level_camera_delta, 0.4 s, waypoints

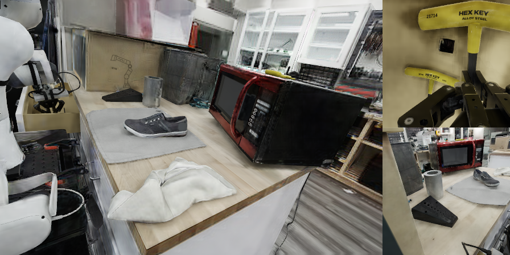R -667 441 934, 4 98 18, -69 16 -71, 11. Camera 310, 7 37 93, 98 -18 0

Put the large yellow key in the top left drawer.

R502497498500500500489
